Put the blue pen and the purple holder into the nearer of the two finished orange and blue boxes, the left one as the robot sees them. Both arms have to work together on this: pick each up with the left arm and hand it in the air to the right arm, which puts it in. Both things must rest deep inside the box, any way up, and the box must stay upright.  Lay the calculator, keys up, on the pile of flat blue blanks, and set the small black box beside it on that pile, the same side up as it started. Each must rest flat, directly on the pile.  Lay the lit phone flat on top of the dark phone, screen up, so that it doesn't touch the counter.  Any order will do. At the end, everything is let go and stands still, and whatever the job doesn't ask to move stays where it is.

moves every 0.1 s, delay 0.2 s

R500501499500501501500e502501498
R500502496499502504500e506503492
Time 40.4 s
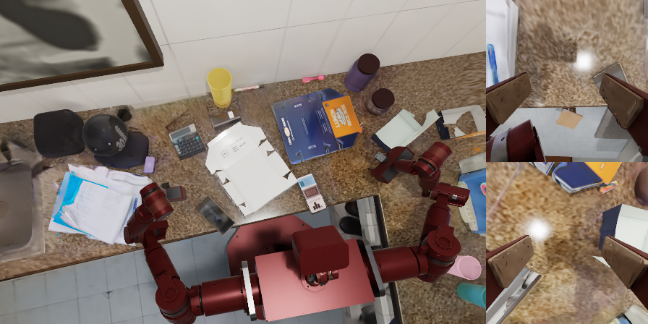C577 R635808322494596529568483572074e679797292 L431806286500600501599499517074e402789253

R500503492498503509500e513506484
R500504488497506513500e520508476
R501502485495509516500e526507469
R502497483495510519500e530504463
R502491480495512521500e533501457
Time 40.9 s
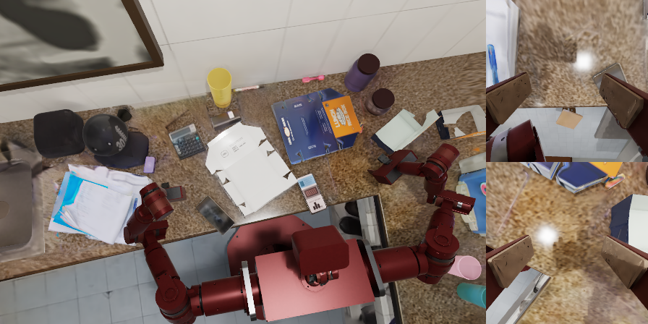C577 R635809319481595526575497566074e686798284 L431806286500600501599499517074e402789253

R504484478493514522500e536495453
R504473479493515523500e537488452
R502463479493515524500e536481452
R500457477492514523500e535474454
R498450477491512522500e532466459
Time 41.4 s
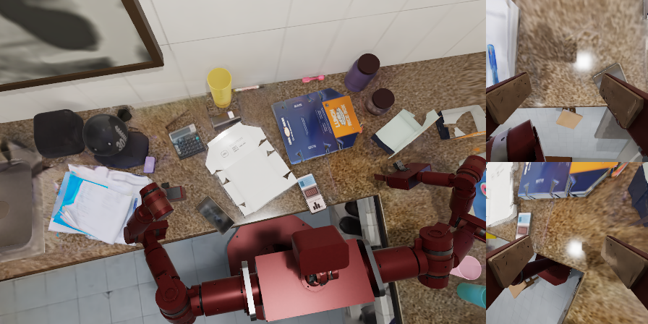C577 R636799309449582526583538541074e704795261 L431806286500600501599499517074e402789253

R494443480491511521500e529461466
R490440482490509520500e525457473
R486440483490506519500e520457479
R483442483490504517500e516457486
R481446485490503515500e512461492
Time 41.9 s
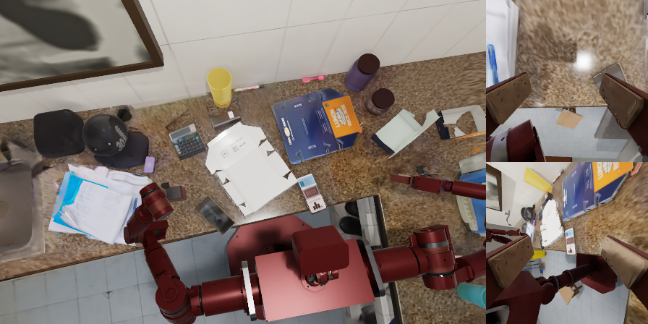C577 R633768300425559529565575514074e719776242 L431806286500600501599499517074e402789253

R481454487490501513500e509465497
R484463489491500510500e506472499
R488474491493500507500e503480501
R492486494497500504500e501490500
R496496497e501496500
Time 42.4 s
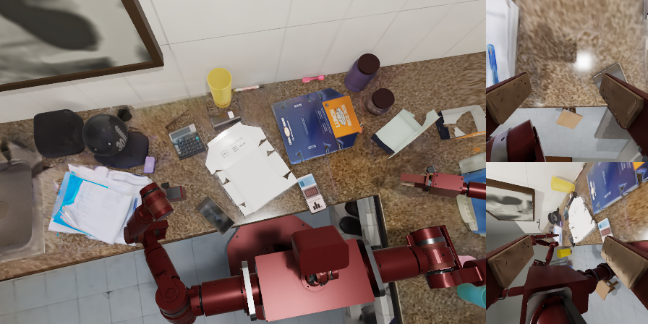C577 R625744294414544524545589497074e725758238 L431806286500600501599499517074e402789253

R499501498
R499501498
R499501498
R500501497
R499501497
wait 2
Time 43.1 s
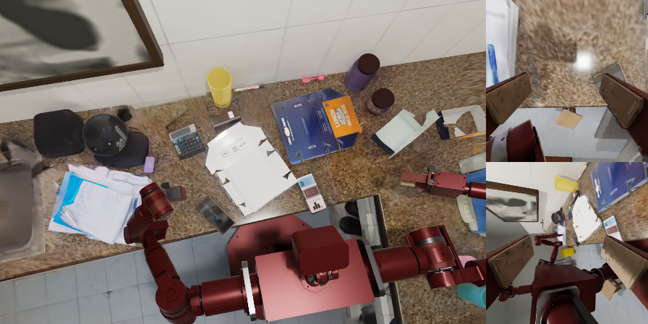C577 R623740293412541524541591494074e725755238 L431806286500600501599499517074e402789253

hold
R501503502499500498500e501495501
R502510507498502494500e502487502
R504520514497504489500e502477504
R507528520497505483500e502467509
R511536524496506478500e500458515
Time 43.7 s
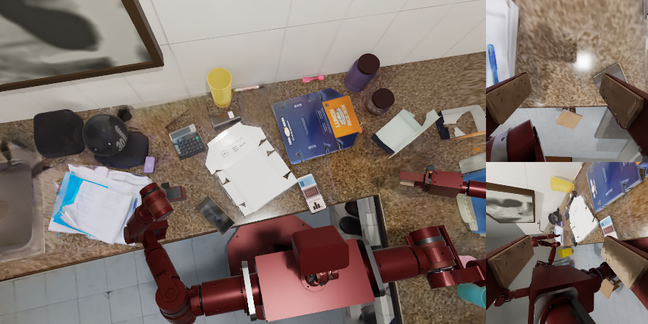C577 R623743295415547525546588491074e726751240 L431806286500600501599499517074e402789253

R514541528496507474500e496451522
R516544531497506471500e490447530
R518546533498504469500e483447539
R516545534500501469500e475451548
R510544536502498468500e466456558
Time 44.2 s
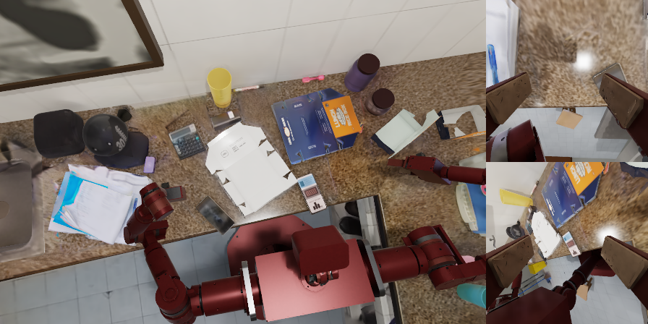C577 R631764310449581529579557479074e722727252 L431806286500600501599499517074e402789253

R501544535503495470500e456465567
R490544534504492473500e448479571
R477544532506489476500e440493573
R461544527507486481500e434506570
R447548518506484486500e430520564
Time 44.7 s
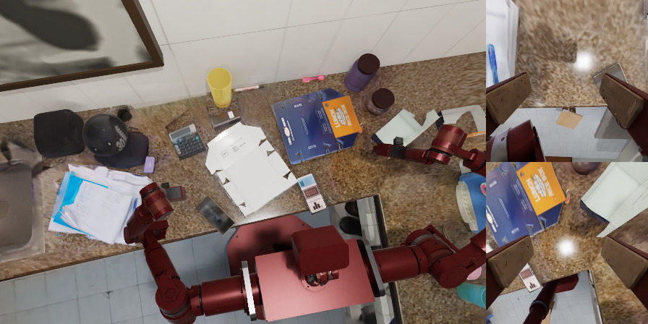C577 R632787330497594533599508487074e701710283 L431806286500600501599499517074e402789253

R436548508506482490500e428532555
R428547497506482495500e430540545
R424543487505484500500e434544533
R425539478503485504500e439545523
R430533472502487506500e447543513
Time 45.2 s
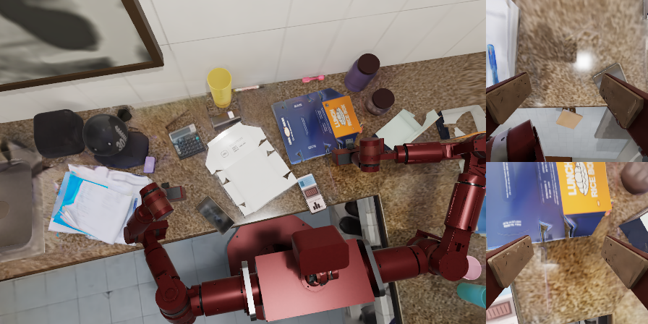C577 R600811336503589545598489515074e665723313 L431806286500600501599499517074e402789253

R437526468501490506500e453540507
R450519471500492506500e463533502
R464513477499494505500e475523500
R479507486500497503500e485513499
R492502495e493505500
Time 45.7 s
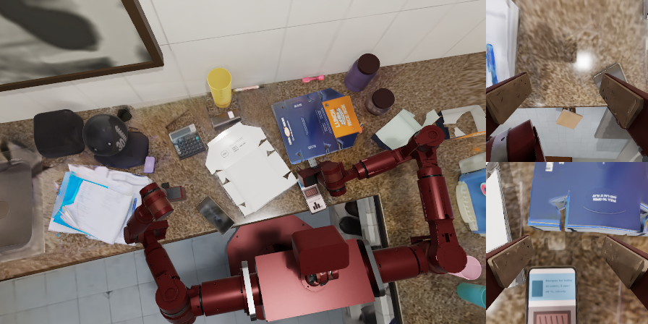C577 R567826322485587547594498534074e640742319 L431806286500600501599499517074e402789253

R498500499
hold
hold
hold
R500501500500500500460
R500502500500500500460
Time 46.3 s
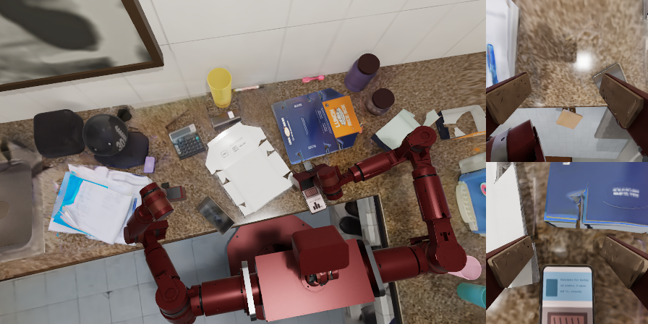C577 R564827320482587547593500536074e637745319 L431806286500600501599499517074e402789253

R500502499500500500477
R500502499500500500488
R501503500
R501503500
R500502499
